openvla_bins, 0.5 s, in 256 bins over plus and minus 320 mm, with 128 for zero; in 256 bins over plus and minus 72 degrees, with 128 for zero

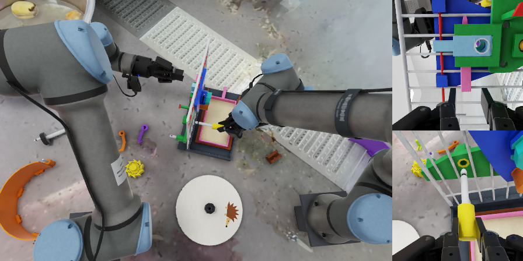R 93 -14 854, -75 24 62, 22 -79 57, 21. L -58 -204 866, 97 23 -4, -4 34 94, 31. Camera 973, 3 -34 -94

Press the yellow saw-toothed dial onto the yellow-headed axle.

124 128 128 128 128 128 0 128 128 128 128 128 128 89
